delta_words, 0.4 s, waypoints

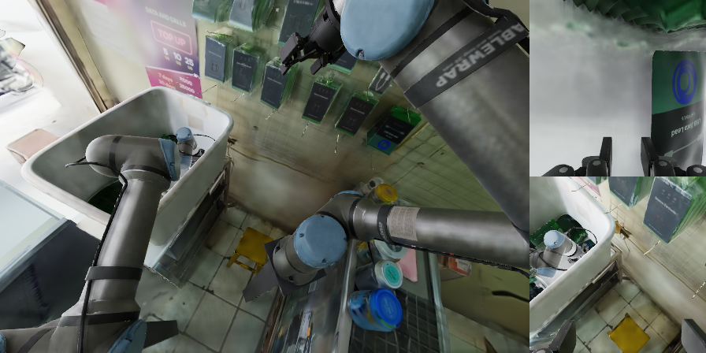R 129 227 515, -20 88 43, 92 2 40, 88. L -225 991 771, 11 97 22, 40 -24 88, 27. Camera 663, 15 80 59, 98 -19 0

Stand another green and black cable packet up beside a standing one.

L right 1 up 16 away 10 tipaway 6 tipright 3 open 1
